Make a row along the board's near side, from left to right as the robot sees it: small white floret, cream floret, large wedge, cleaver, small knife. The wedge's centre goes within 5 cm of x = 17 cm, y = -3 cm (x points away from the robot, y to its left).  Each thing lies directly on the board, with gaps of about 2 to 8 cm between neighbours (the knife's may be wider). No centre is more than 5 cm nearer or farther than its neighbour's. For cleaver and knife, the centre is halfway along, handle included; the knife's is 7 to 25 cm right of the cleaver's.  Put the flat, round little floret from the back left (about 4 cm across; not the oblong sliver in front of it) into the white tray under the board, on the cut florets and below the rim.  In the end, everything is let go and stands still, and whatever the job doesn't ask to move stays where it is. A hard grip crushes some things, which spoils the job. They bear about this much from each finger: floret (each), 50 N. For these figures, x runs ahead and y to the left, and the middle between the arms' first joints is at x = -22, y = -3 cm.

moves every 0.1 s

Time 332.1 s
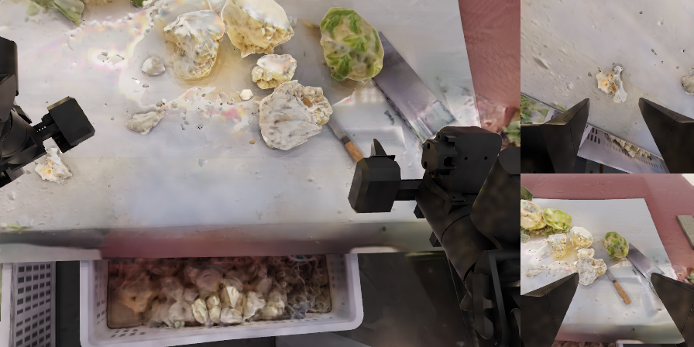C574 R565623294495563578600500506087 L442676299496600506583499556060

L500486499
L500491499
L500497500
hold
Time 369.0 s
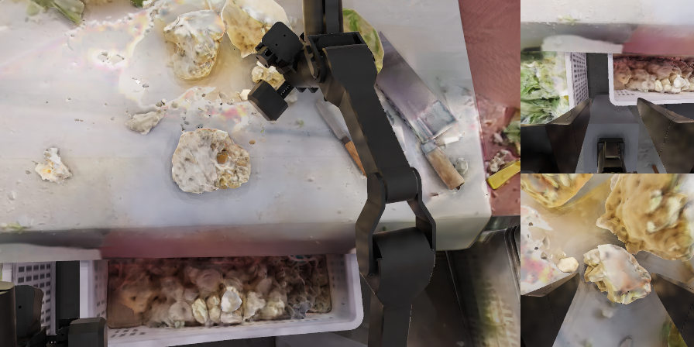C574 R535687347475589538563485576086 L453669238497596527600501505056

R499507502
R500505502
R499505502
R500503502500500500495
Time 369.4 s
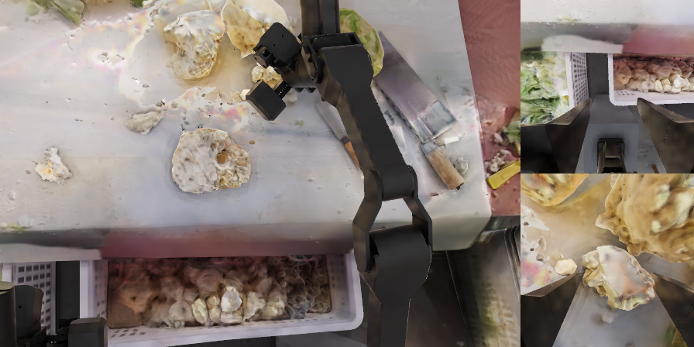C574 R535689348475589538563485576084 L453669238497596527600501505056

R500501501500500500495
R501502500499500499491
R501501500500500500491
R500501499500500500491
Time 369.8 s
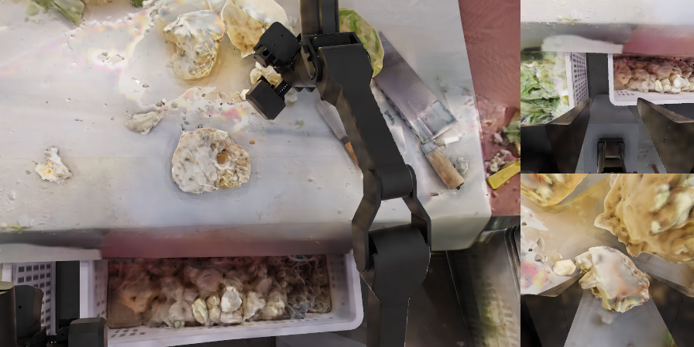C574 R535689348475589538563485576069 L453669238497596527600501505056

R500502499500500500491
R500501500500500500495
R500501500499500500491
R500501500500500500495
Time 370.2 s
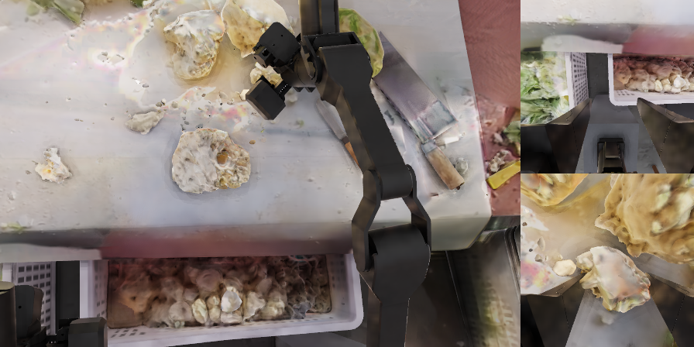C574 R535689348475589538563485576067 L453669238497596527600501505056

R500500500500500500495
R501495497500500500495
R500490494500500500506
R500488492
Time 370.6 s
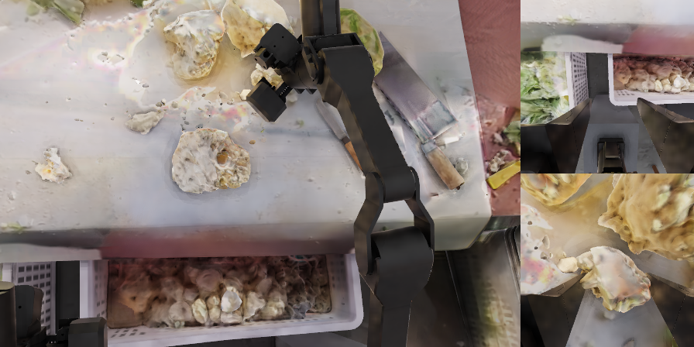C574 R535687347475589538563486576067 L453669238497596527600501505056

R500486493
R500485493
R500486493
R500491495
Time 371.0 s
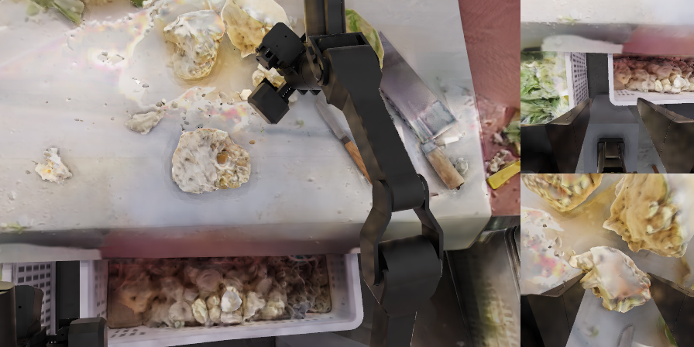C574 R535683344475589538563486576067 L453669238497596527600501505056

R500497498
hold
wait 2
R476489492501491499500
R423468469503471499500
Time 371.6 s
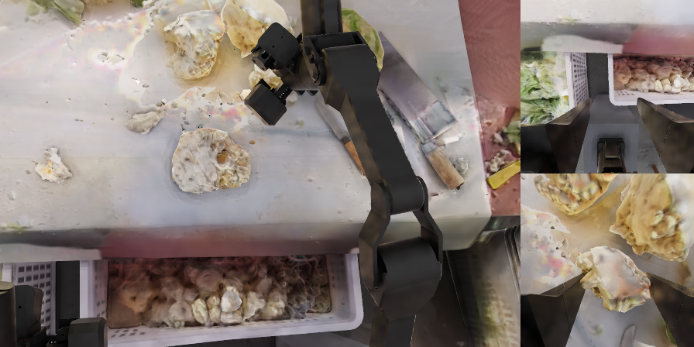C574 R529680341473589536556485581067 L453669238497596527600501505056

R384450443505454500500
R401455443505459501500
R456479470502481500500
R495496495500497500500
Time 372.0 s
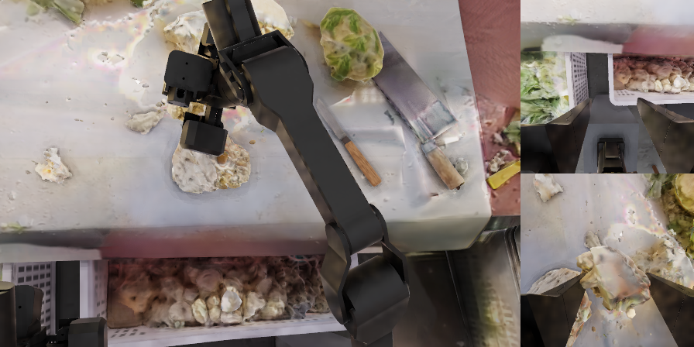C574 R498666325458587524517481597067 L453669238497596527600501505056

R503500502
hold
hold
hold
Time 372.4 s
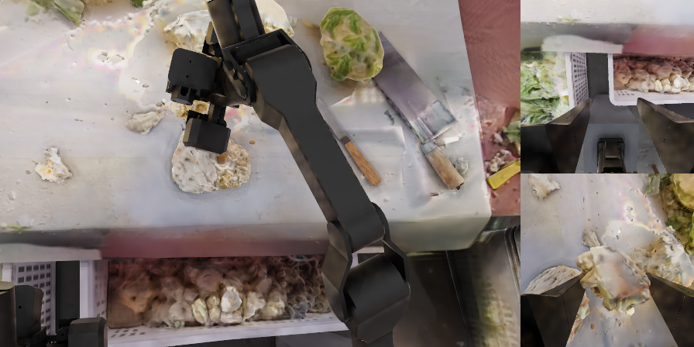C574 R499666325458587525518481597067 L453669238497596527600501505056

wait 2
R479511487499493499500
R436536456498478498500
R405557425497465497500
R421550428497469498500
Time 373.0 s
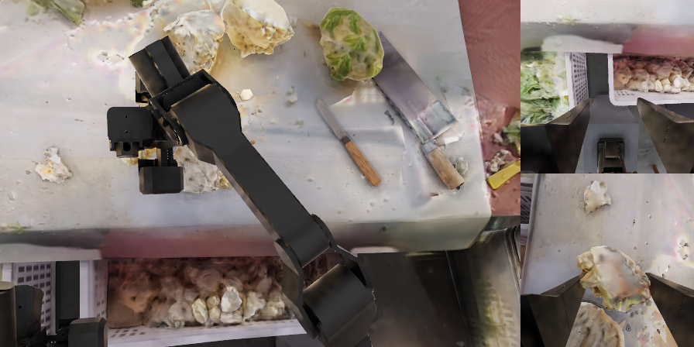C574 R474681305455589507486485598067 L453669238497596527600501505056

R466523464498486499500
R496503495
R502499502
hold
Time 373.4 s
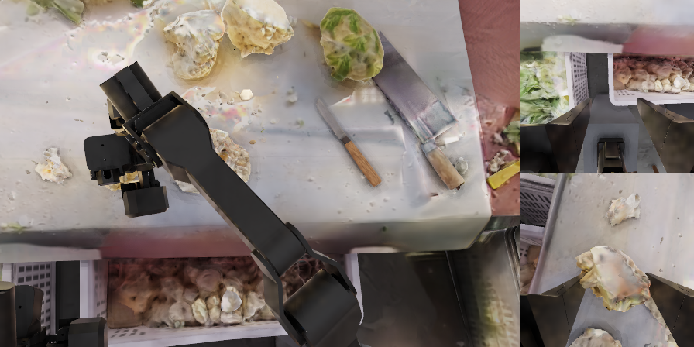C574 R470684300455589503479486597067 L453669238497596527600501505056

hold
hold
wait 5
R500506500
R499512501
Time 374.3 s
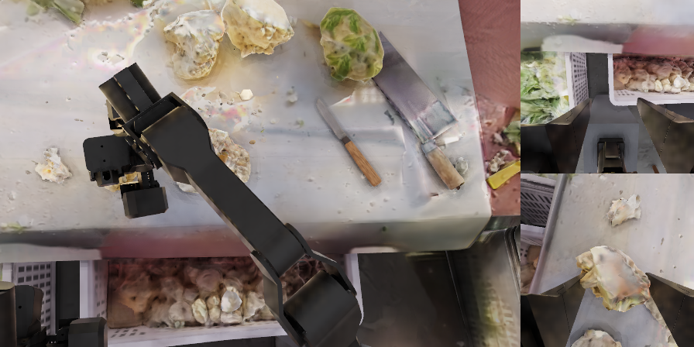C574 R470685300455589504479485597067 L453669238497596527600501505056

R500511500
R500508500
R500506499
R500505500
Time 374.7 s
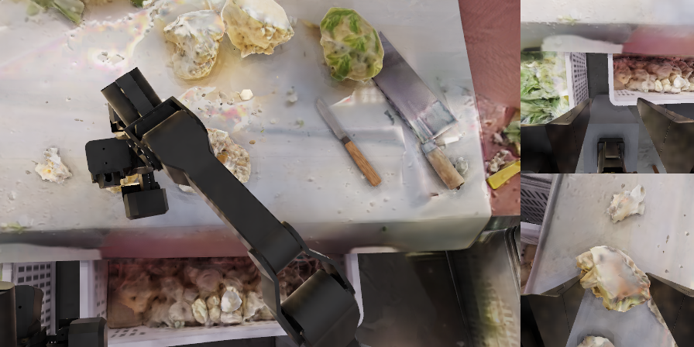C574 R470688300455589504479485597067 L453669238497596527600501505056

R501506500
R501505500500500500520
R500503500500500500520
R500501500500500500512
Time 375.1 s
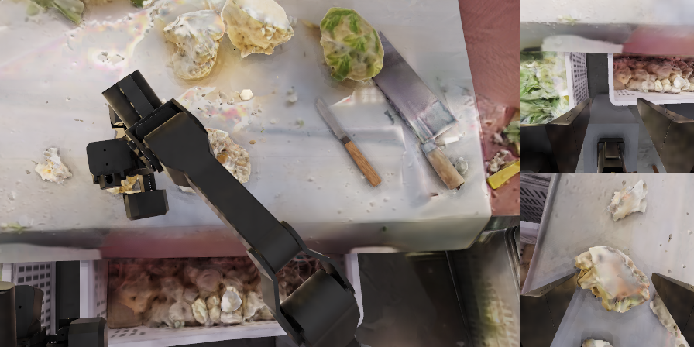C574 R470689300455589504479485597088 L453669238497596527600501505056

hold
hold
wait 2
R503495500
R506490499
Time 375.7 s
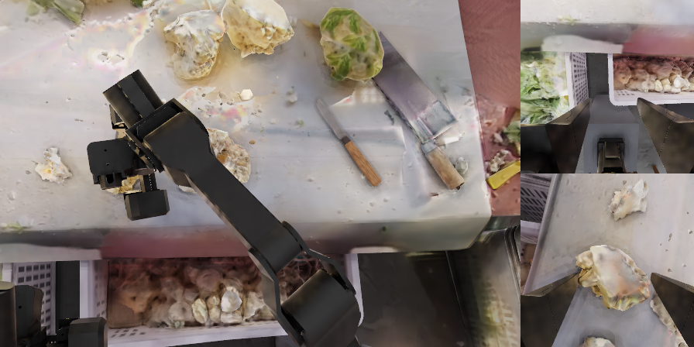C574 R471688300455589504480486597086 L453669238497596527600501505056

R508487499
R504490499
R505491500
R507490499
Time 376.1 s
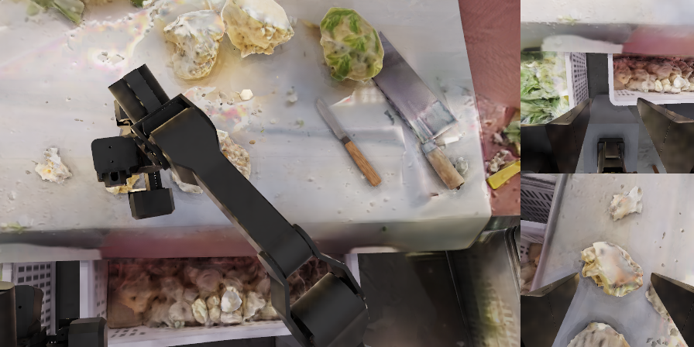C574 R473684299455589504480486597086 L453669238497596527600501505056

R507486499
R506491500
R502496500
hold
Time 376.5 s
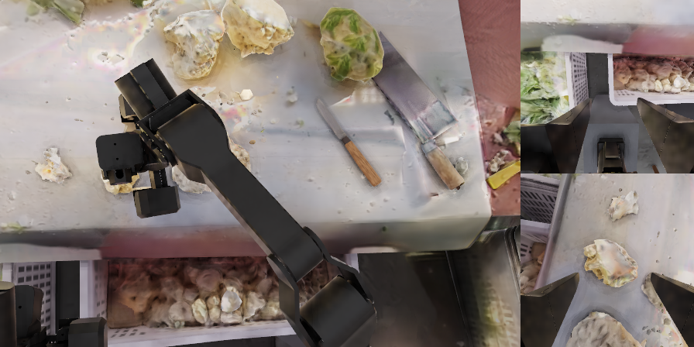C574 R475681300455589504480486597086 L453669238497596527600501505056

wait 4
R521486508499506499500
R571457523497520497500
R610437525496530496500
R597446514496527496500
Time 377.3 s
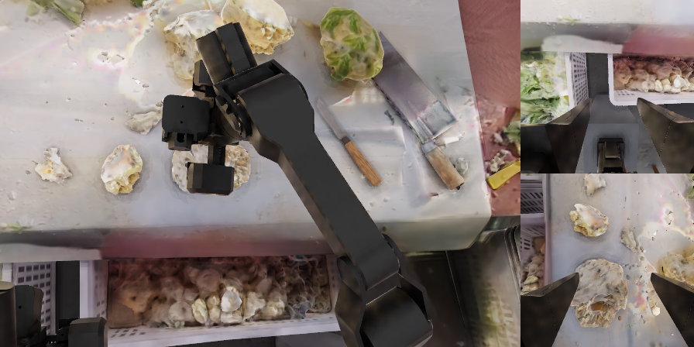C574 R503663307461591513507489599086 L453669238497596527600501505056

R546476502498513498500
R508496498
R498501499
hold
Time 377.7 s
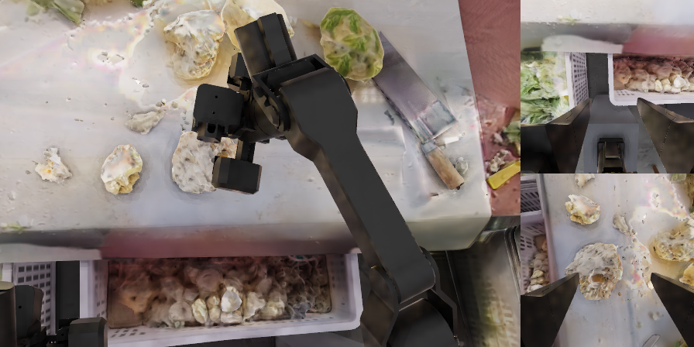C574 R509660307462592514513490599086 L453669238497596527600501505056

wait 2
R510504504499503499500
R534513513497512498500
R567526520495524497500
R594536520493534496500
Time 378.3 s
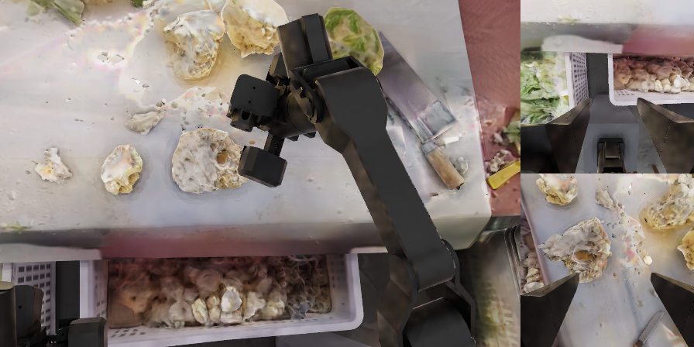C574 R527666312468593517534495594086 L453669238497596527600501505056

R609541512491539495500
R610542499491540496500
R600538487492537497500
R577531482494529498500
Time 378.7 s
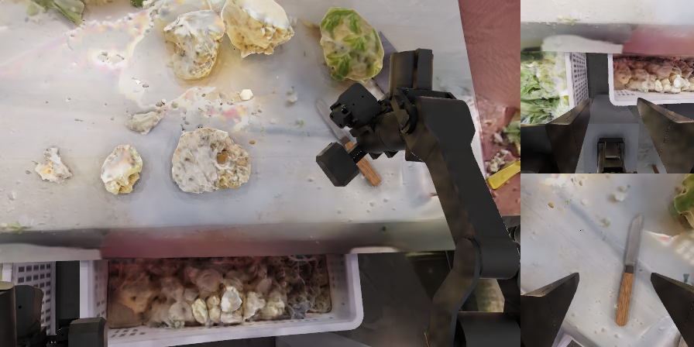C574 R568682311484597518577501564086 L453669238497596527600501505056

R547518486496518498500
R518507493498507499500
R504501498
hold
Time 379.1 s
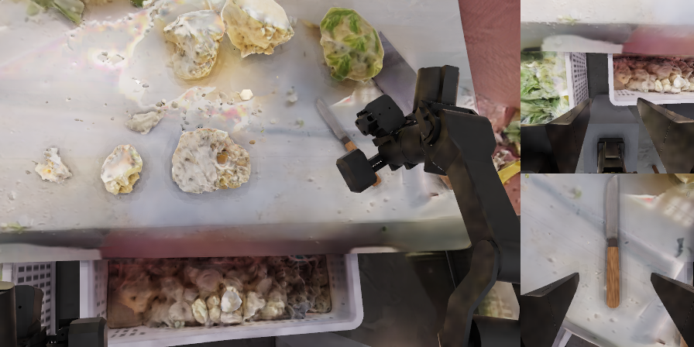C574 R576685309487598517584501555086 L453669238497596527600501505056

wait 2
R499503500501501501494
R499506502501502501494
R499510503501502501488
R499513503500501500488
